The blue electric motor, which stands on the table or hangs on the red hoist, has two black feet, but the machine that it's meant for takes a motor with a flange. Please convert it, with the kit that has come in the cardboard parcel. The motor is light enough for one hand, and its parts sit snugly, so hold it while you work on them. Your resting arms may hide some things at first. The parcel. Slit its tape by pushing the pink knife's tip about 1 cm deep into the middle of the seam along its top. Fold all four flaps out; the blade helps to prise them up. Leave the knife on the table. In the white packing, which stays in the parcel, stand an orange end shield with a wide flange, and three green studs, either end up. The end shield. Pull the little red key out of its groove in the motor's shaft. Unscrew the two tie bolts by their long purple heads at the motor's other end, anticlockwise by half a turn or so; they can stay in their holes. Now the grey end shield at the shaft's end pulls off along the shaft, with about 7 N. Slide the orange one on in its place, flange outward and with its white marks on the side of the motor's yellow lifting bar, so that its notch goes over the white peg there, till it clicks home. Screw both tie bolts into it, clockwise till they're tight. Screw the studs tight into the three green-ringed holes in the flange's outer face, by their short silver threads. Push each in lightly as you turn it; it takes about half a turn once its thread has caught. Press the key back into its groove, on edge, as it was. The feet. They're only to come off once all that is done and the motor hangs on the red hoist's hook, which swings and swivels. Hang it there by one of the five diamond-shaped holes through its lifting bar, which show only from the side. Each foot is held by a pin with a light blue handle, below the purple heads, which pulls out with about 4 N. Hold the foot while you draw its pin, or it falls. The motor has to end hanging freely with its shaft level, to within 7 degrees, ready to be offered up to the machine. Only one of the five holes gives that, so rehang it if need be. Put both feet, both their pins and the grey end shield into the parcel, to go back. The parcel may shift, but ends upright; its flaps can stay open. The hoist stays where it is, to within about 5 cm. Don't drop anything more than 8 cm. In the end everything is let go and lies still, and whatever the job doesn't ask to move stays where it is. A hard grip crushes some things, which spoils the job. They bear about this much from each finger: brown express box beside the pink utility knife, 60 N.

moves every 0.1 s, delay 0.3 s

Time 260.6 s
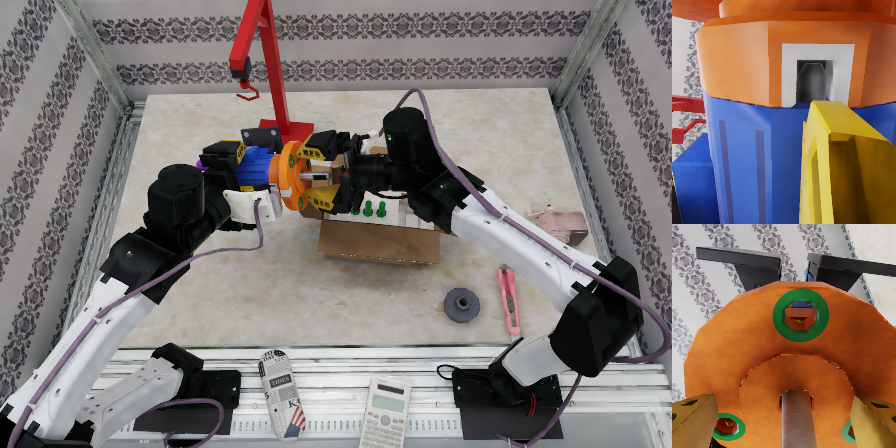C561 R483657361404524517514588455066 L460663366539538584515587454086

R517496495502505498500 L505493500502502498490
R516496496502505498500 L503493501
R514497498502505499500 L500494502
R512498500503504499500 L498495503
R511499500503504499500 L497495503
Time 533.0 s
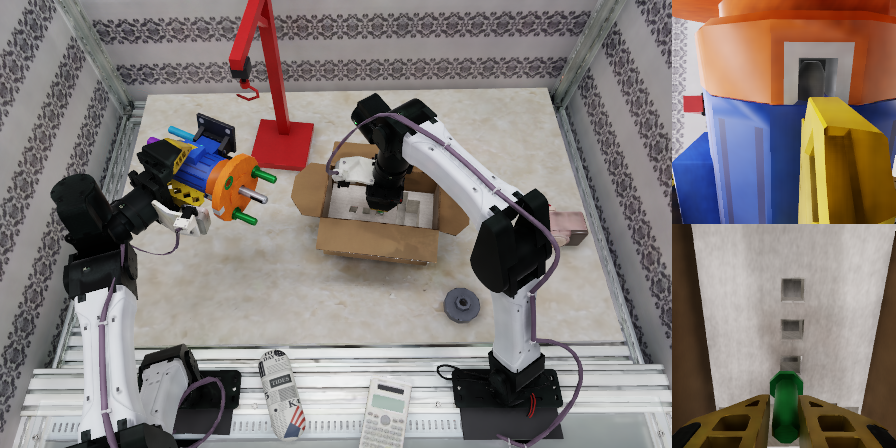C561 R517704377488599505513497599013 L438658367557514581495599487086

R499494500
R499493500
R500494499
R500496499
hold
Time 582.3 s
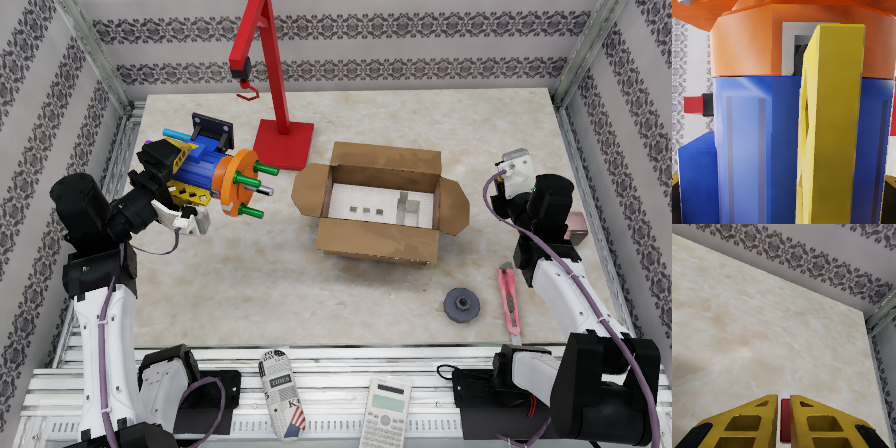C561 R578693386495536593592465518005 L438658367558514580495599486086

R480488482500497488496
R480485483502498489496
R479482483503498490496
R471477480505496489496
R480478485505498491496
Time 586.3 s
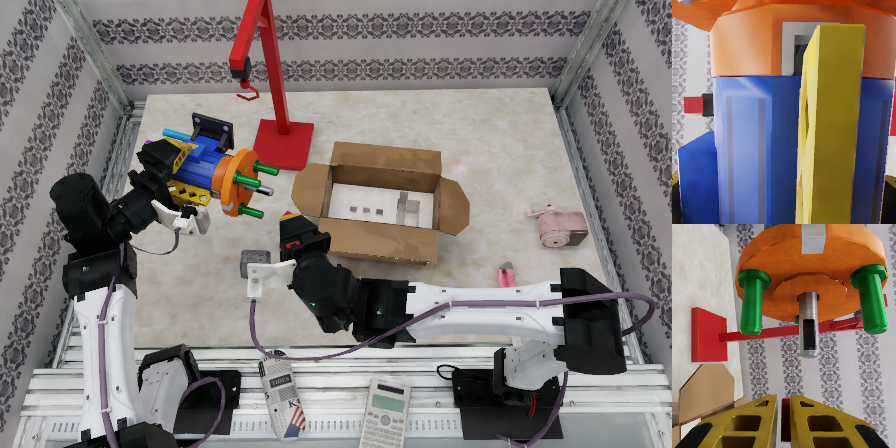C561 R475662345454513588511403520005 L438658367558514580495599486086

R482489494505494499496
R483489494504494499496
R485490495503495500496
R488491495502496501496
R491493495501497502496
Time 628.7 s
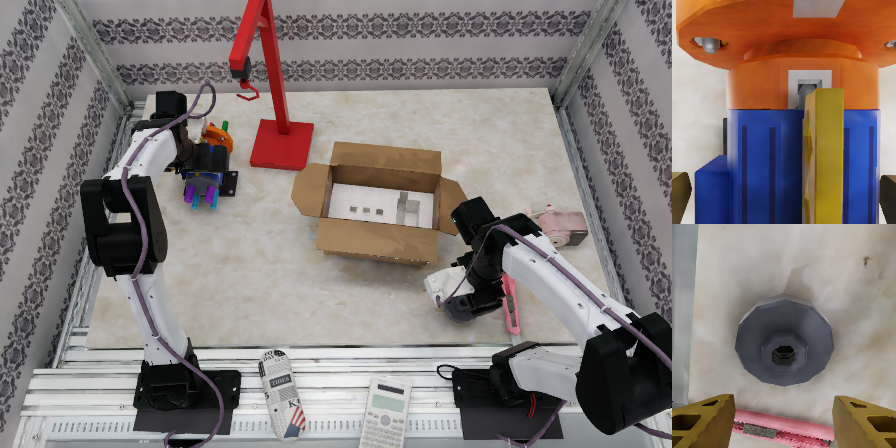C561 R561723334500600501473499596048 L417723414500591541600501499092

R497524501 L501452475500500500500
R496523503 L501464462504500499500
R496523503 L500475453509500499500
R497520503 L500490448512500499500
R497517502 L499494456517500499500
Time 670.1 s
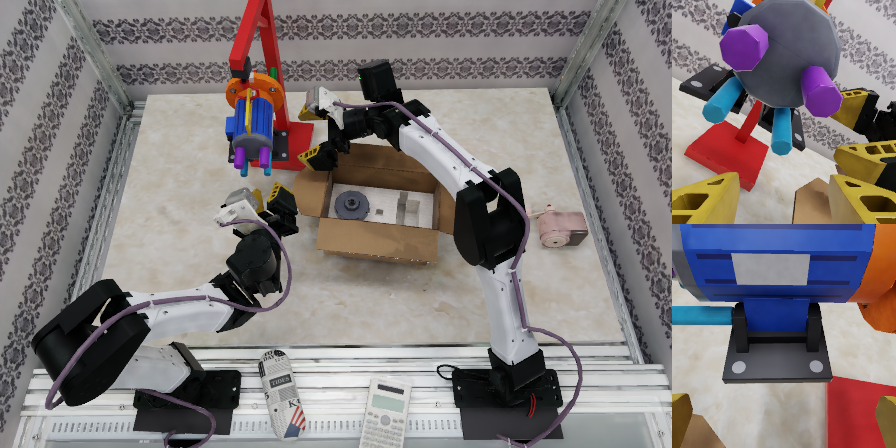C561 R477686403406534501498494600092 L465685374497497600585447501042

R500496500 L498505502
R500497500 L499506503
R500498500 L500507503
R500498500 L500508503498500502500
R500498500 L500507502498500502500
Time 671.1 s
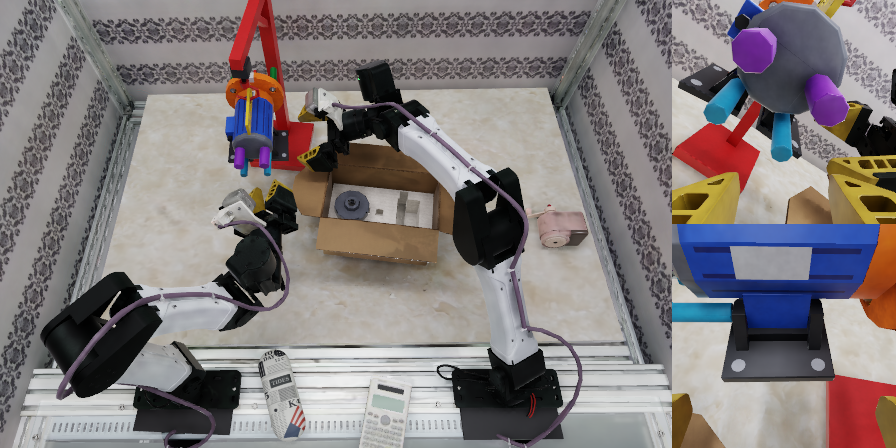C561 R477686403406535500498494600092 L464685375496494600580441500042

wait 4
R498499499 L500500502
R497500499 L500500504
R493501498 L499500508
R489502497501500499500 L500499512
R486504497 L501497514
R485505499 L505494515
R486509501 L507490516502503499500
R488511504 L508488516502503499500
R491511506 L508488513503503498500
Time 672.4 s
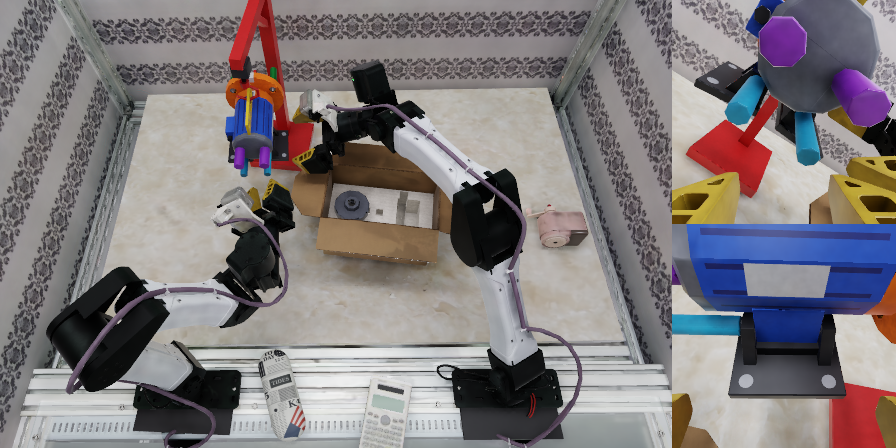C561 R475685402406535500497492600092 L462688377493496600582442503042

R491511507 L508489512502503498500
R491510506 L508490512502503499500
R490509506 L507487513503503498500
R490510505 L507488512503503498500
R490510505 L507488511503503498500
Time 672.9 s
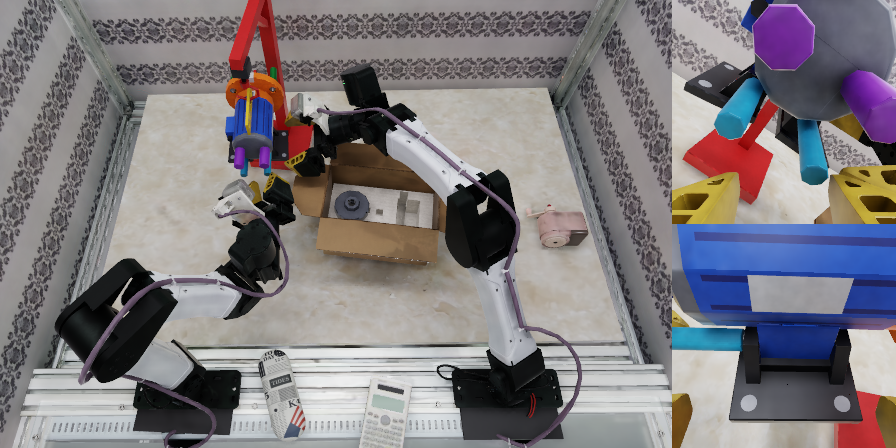C561 R470686401406535499496492600092 L462689382493497600582443504042

R493509505 L507488509503503498500
R496508505 L507487507503503498500
R497507506 L507487505503503498500
R498507506 L507487505503503498500
R498507506 L506487505503502498500
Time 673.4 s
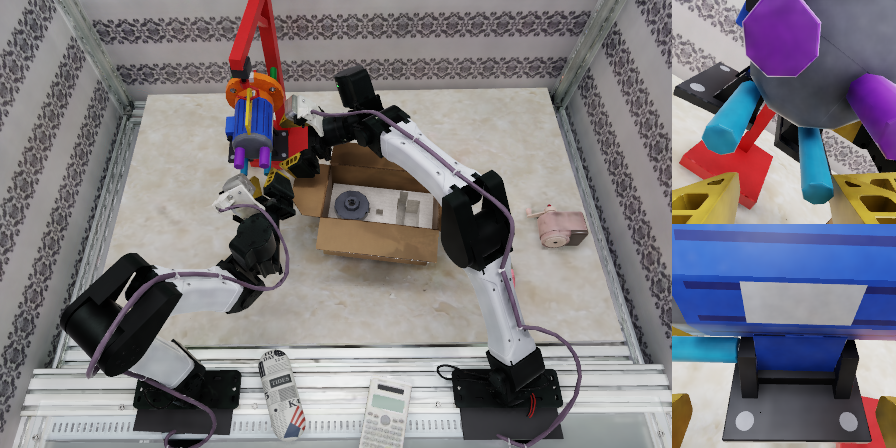C561 R468687401407536499496492600092 L462689384494497600582443504042

R498507506 L506487505503502498500
R498507505 L505490504502502498500
R499504503 L503495502
L501498500
hold
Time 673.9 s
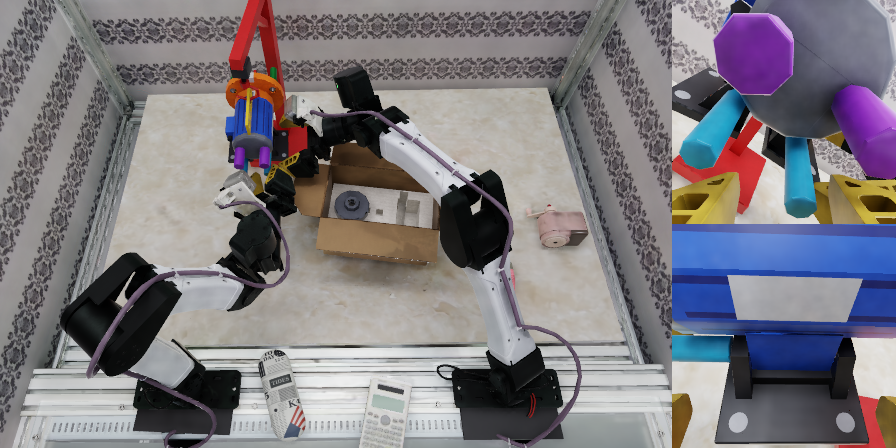C561 R467689401407536500497493600092 L463686385495495600581442501042

hold
L500498500
L500497500
L500497500
L499498499
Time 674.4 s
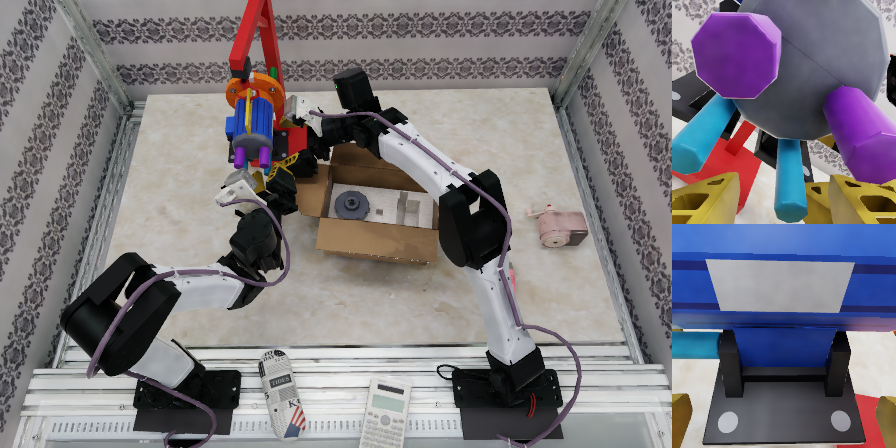C561 R467689402406535501498492600092 L464686386496496600581442500042

L499498499
hold
L499498499
hold
hold
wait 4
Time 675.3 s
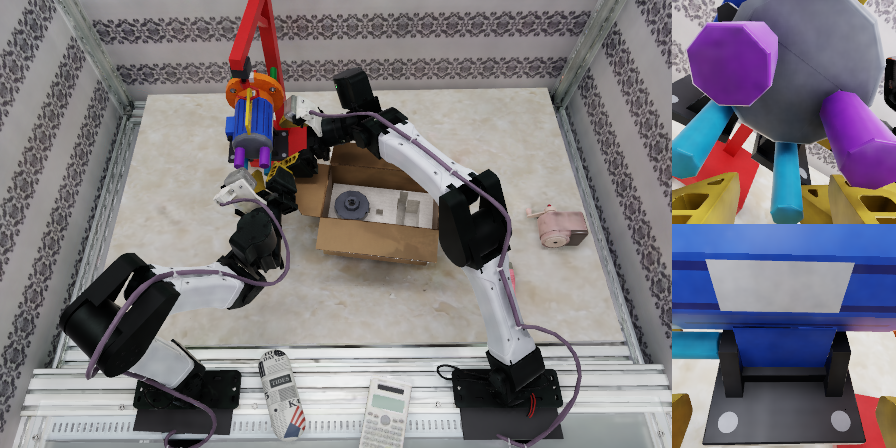C561 R467689402406535501498492600092 L464686386496495600581441500042

R500500500500499500495 L500501500500500500495
R500500499500499500495 L500501500500500500495
R500500499500499500494 L500501500500500500494
R500500499500499500494 L500501500500500500494
R500500499500499500494 L500501500500500500494
R500500500500499500494 L500501500500500500494
R500500500500499500494 L500501500500500500494
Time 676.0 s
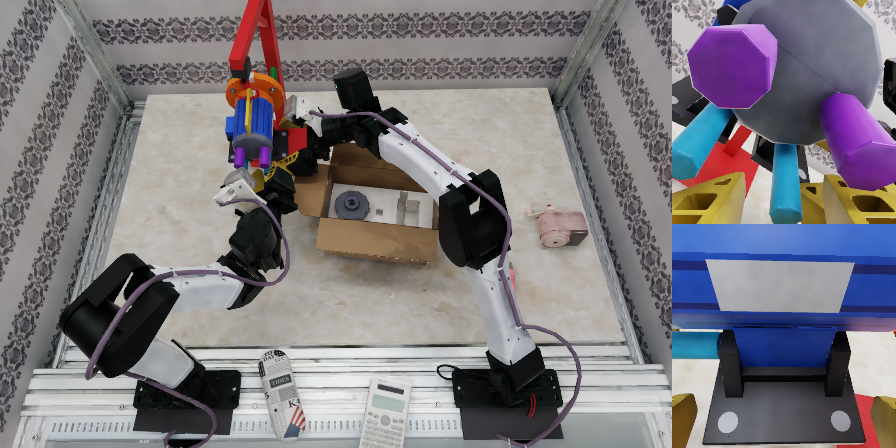C561 R467689402406535501498492600086 L464685386496495600581441500035

R500500499500499500494 L500501500500500500494
R500502499499499499494 L500501500500500500494
R500504499499500499494 L500501500500500500494
R500503499499500500494 L500501500500500500494
R500504499499500500494 L500501500500500500494
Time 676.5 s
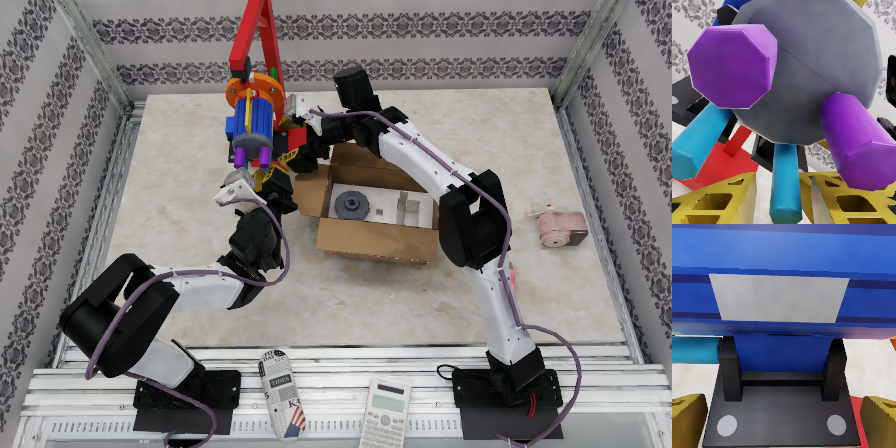C561 R467688402406535501498491600075 L464685386496495600581441500024

R500504499499500500495 L500501500500500500494
R500504499499500500495 L500501500500500500494
R500504499499500500507 L500501500500500500494
R500504499 L500501500500500500495
R500503499 L500501500500500500495
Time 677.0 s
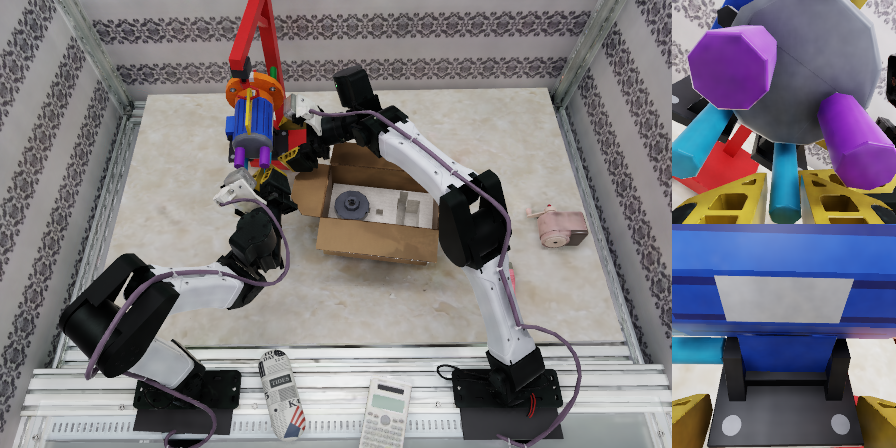C561 R467688402406535501498492600072 L464685386496495600581441500014

R500503499 L500501500500500500495
R501503499 L500501500500500500507
R501503499
R501503499
R501503499
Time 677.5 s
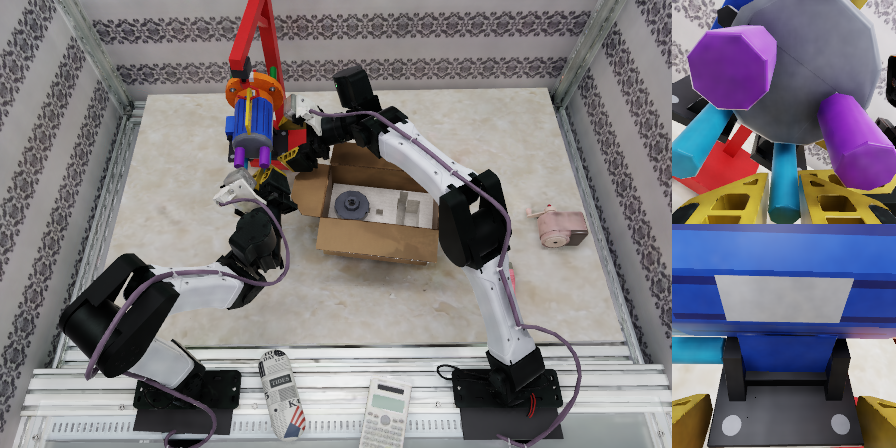C561 R467688402406535501498491600072 L464685386496495600581441500013

R501503499
R501503499
R501503499
R501503499
R501503499
R501503499
R501503499
R501503499
R501503499
R501503499
R501502500 L500500497500500498500
R501502501 L500501494500500496500
R501501503 L500501491500500493500
R501501504 L498501489500500492500
R501501505 L499501489500500493500
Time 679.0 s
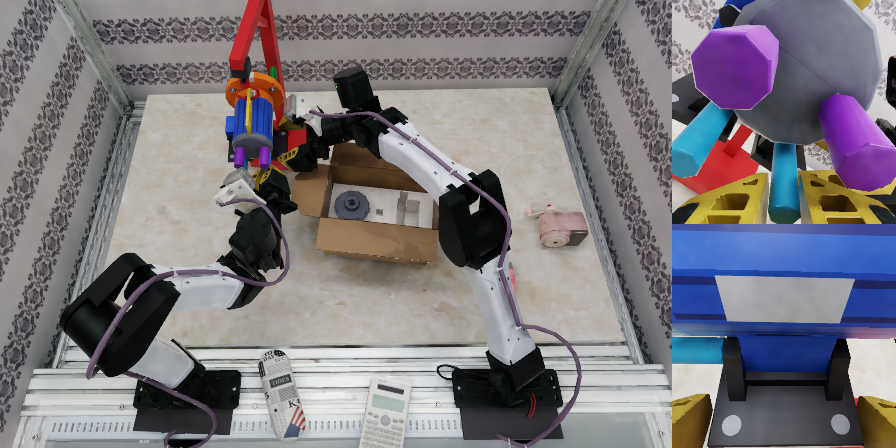C561 R467688402406534501497491600072 L463686386496495600580441500013

R502501507 L499501488499499499500
R502501509 L499501487499499505500
R502501510 L500501487498499507500
R502501511 L500502486498499511500
R503502513500503499500 L501502486498499514500
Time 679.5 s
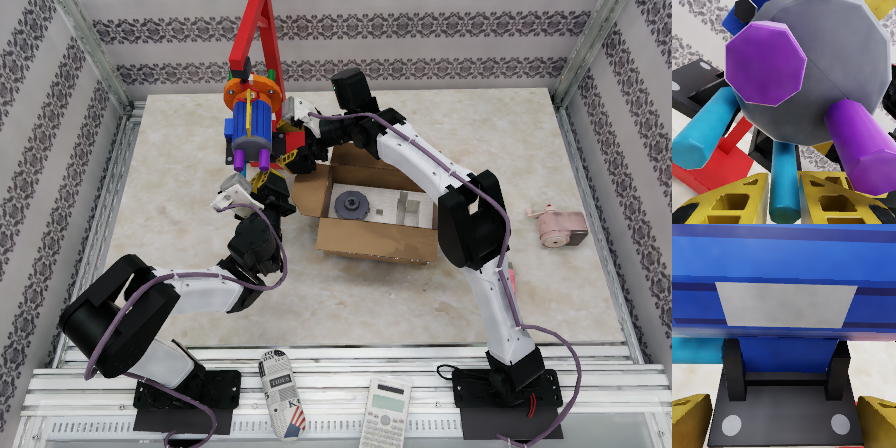C561 R466688401406534498495491599072 L463685384495494600576435500013

R503502514501504499500 L501503488498499513500
R503502516501504499500 L501503490498500510500
R504501517502505500500 L501503492498501507500
R504501517502505500500 L501503492498501506500
R504501517502505500500 L502503492498501505500
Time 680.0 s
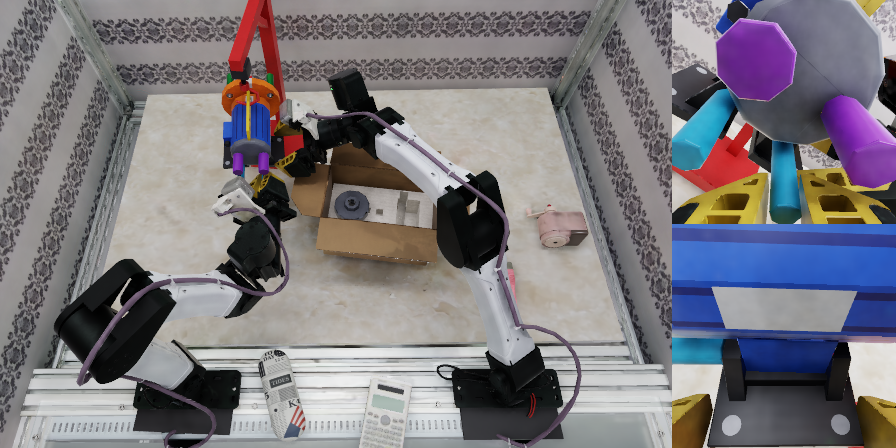C561 R465688398406535495492494599072 L463685382494493600581441501013

R504501517502505500500 L502503492498501505500
R504501517502505500500 L502503492498501505500
R505501517503506499500 L502503492498501505500
R505501517503506499500 L502503492498501505500
R506501519503507499500 L502503494498502501500
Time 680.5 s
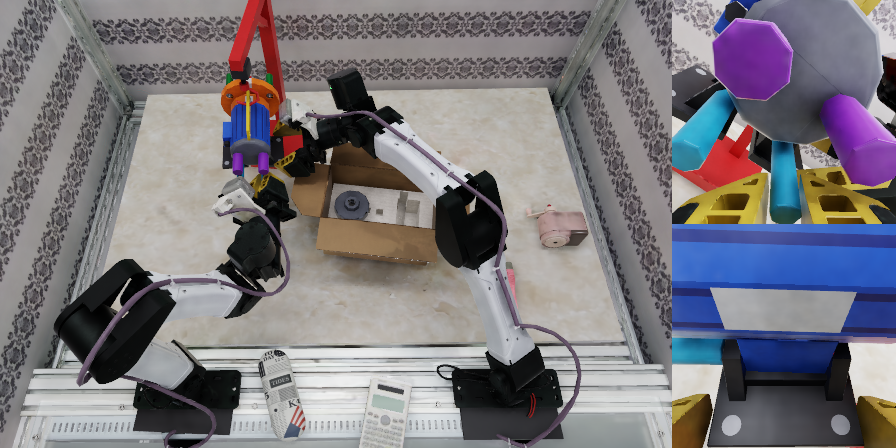C561 R465688398406535493491494599072 L463685382494493600582442501013

R506500520503507499500 L502503496498502498500
R507499523503508500500 L502503499499502494500
R508499525504509500500 L502503502499502491500
R509498527504510500500 L502502503498502497500
R510497529504511500500 L502502504498501504500
R511497530505511500500 L502502505498501510500
R511497531505512500500 L502502505498500514500
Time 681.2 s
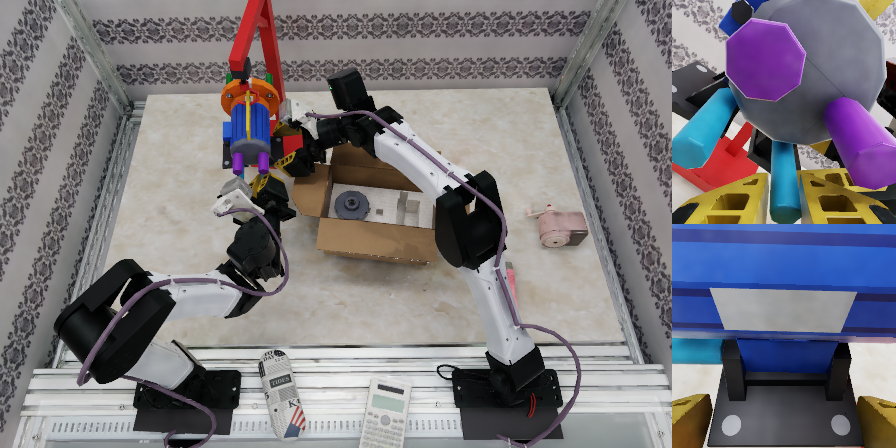C561 R465688398406535494491495599072 L463685382494493600579438501013

R511497530505511500500 L503502504498500512500
R511497529505511500500 L503502503498500510500
R510496526504510501500 L502501503498499507500
R508496524504509501500 L501501502498499506500
R508496523504508501500 L501501502498499505500
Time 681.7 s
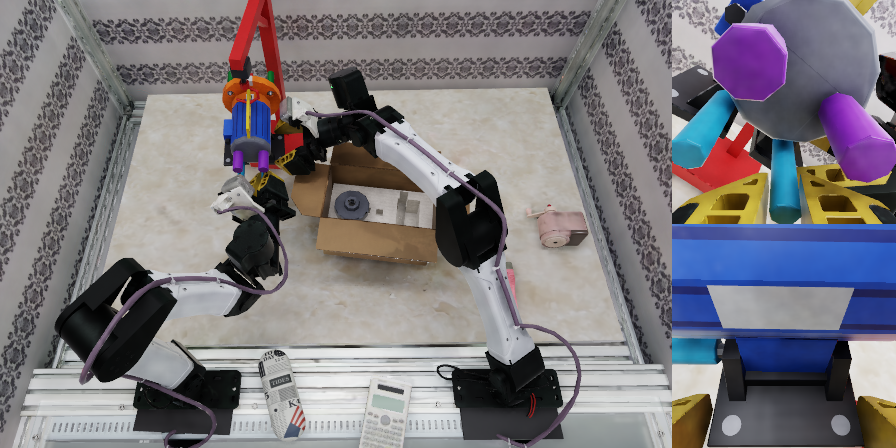C561 R466689400407535496494494600072 L463685383496493600582442500013

R507496522505507501500 L500500502498499505500
R506495520505506501500 L500500502498499504500
R505495518505506501500 L500499502
R504496515504505501500
R504496513504505500500
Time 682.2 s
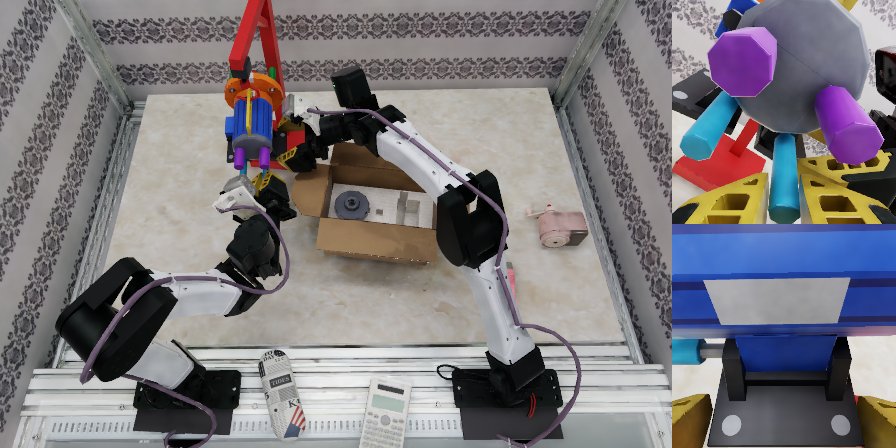C561 R466689402407536499497494600072 L463686383496494600584446500013

R503496512504504500500
R503496510503503500500
R503496509503503500500
R503496509503503500500
R504496508502503500500 L500498499
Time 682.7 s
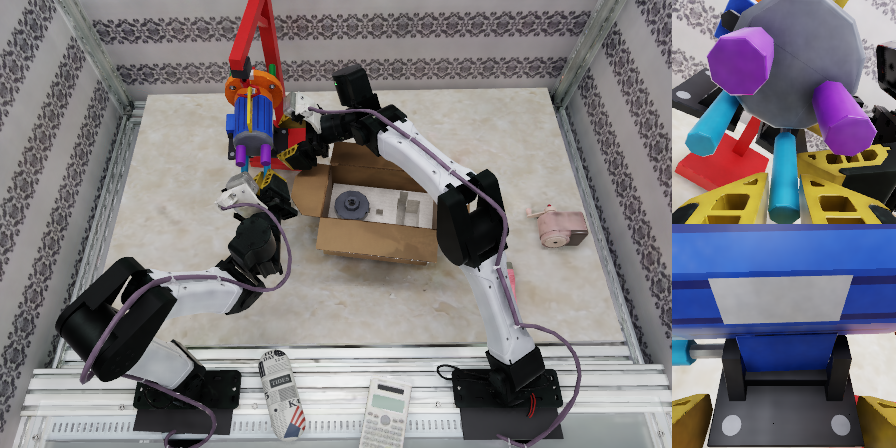C561 R467689404406535502499493600072 L463686383496495600585448501013

R504496508502503500500 L500498499
R503496508502503500500
R503496508502503500500
R504496508502503500500
R503496508503503500500
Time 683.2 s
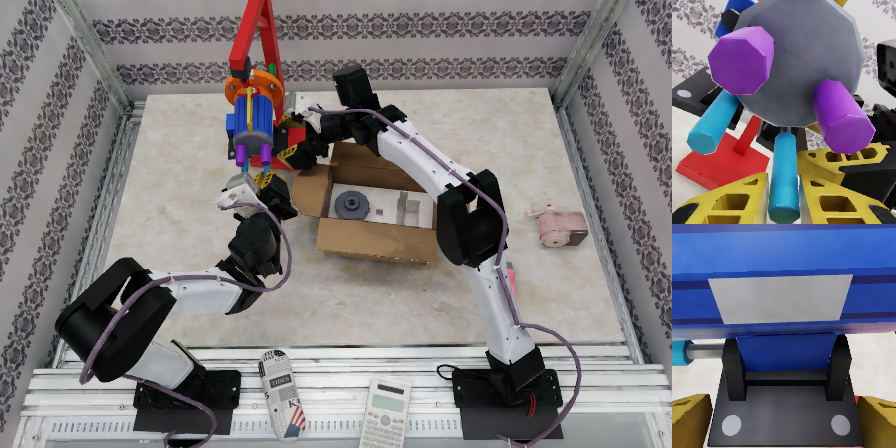C561 R467689404406535502499493600072 L463686383496496600585448501013

R504496508502503500500
R504496508502503500500
R504496508502503500500
R504496508502503500500
R504496508503503500500
R503496507502502500500 L500499496501500495500
R503496506502502500500 L500499492501500492500
R503496504 L500499488501500488500
R502496503502501500500 L501500484502500486500
R502496503 L500500486502501488500
R502496502 L500500487502500494500
R502496501 L499500487501500498500
R502496500 L499500486501500501500
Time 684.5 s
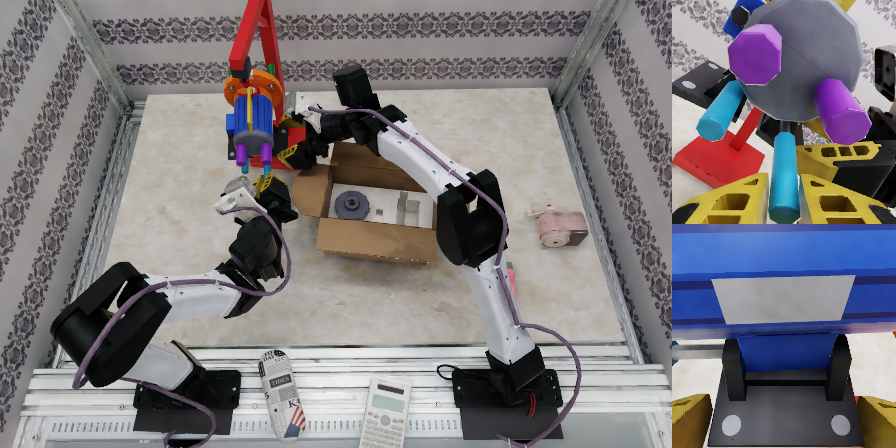C561 R467689404406535502499493600072 L464686382496496600582443501013

R501496500502500500500 L499500488
R501496500 L499500488501500503500
R501496499 L500500488501500505500
R501496499 L500500488501500506500
R501496499 L499500490501500505500
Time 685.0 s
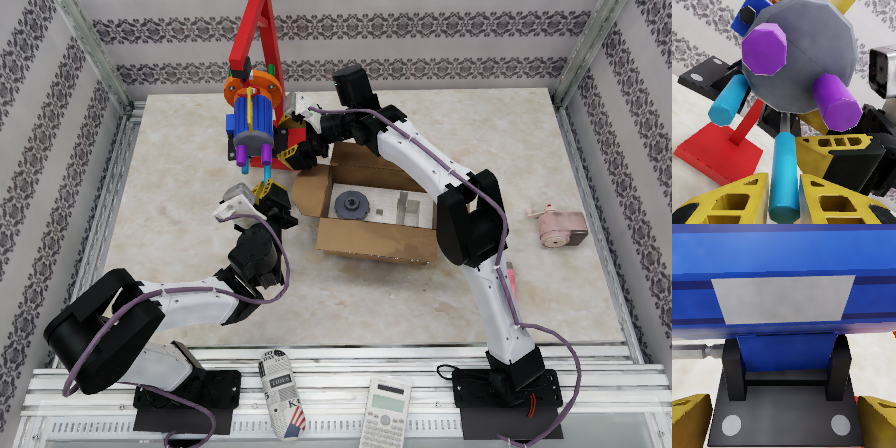C561 R467689404406535501499493600072 L464686378496496600581441501013

R501496499 L499500493501500503500
R501496499 L500501494
R501496499 L500501495
R501496499 L500501495
R501496499 L500501495
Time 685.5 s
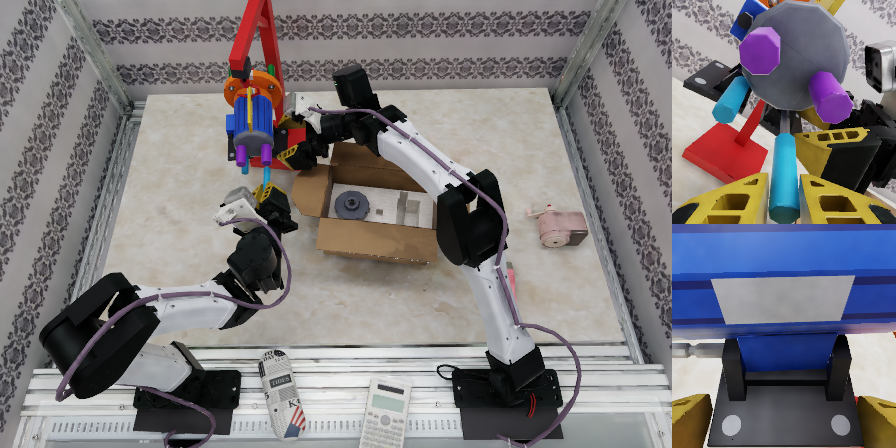C561 R467689404406535501498493600072 L464686376495496600584445502013

R501496500 L500501495
R501496499 L500501495
R501496499 L500502493501501497500
R501496498 L501503492502501493500
R501496497502500499500 L501504489502501491500
R501496497 L501505487502501490500
R500495495 L501504484501501495500
R498495488500497500500 L499503485501500500500
R496496483498495500500 L497503489
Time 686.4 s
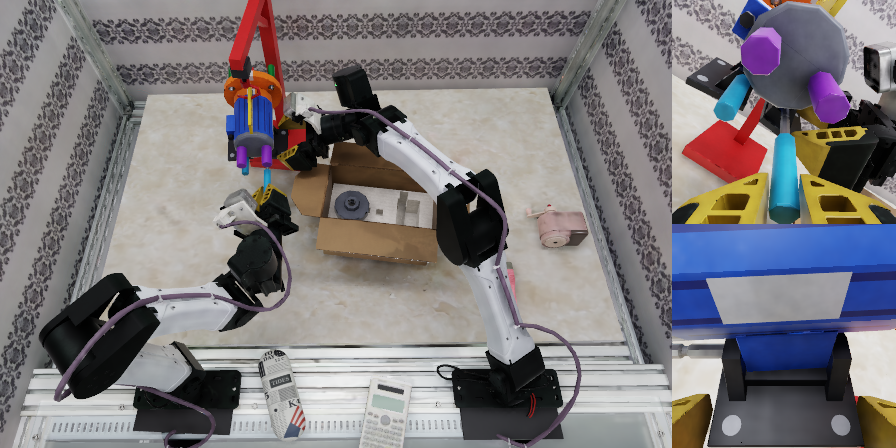C561 R467689404406535502499493600072 L464686374495496600582443502013

R495496479498494500500 L497506491500499503500
R495497478497494500500 L497507491500499504500
R495497477497493500500 L497506489500499505500
R495496477497493500500 L497505492500499504500
R493489474498491502500 L497505492500499501500
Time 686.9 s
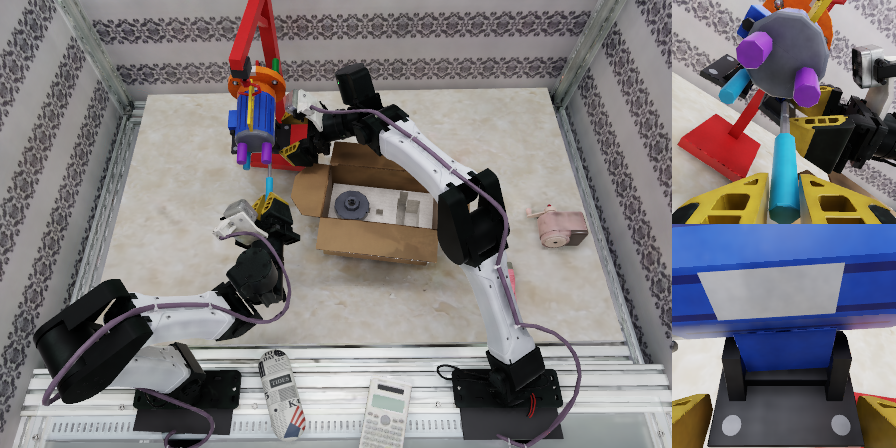C561 R468689407407535506502490599072 L465686370496495600581441500013

R491488472498490503500 L497506492500499499500
R491487471498490503500 L498507492499500498500
R490485471499490503500 L497506495
R490482471499490504500 L497505497
R489481471500489504500 L498509498
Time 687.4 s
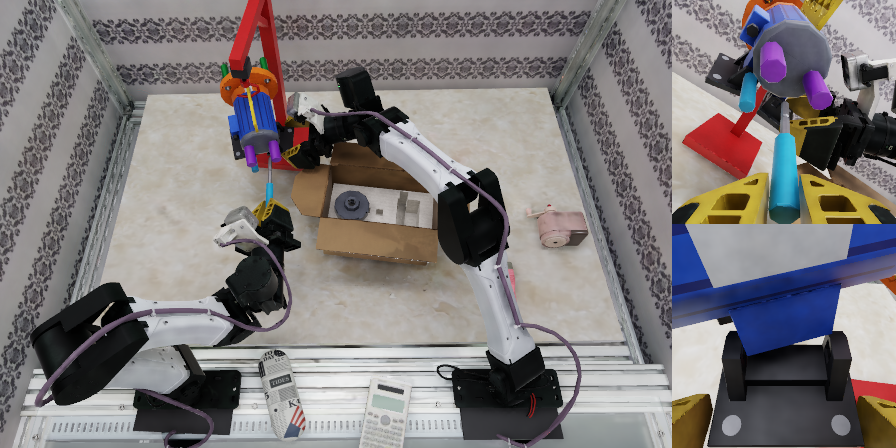C561 R469693408408539508505492600072 L466686367496494600582442500013

R489480471500489505500 L499510499
R489478471500489505500 L499511499
R489478471500489505500 L499510499
R491475475500490505500 L499510499
R492475477501491505500 L500507500
